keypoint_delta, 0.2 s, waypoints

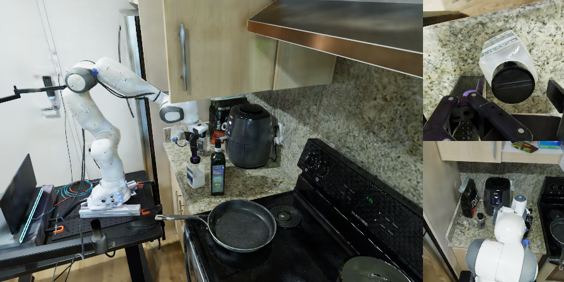R -85 751 1212, 8 100 1, -11 0 99, 79. Camera 920, 0 47 88, 100 0 0

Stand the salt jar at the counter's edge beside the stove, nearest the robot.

R496512498503501507502501497
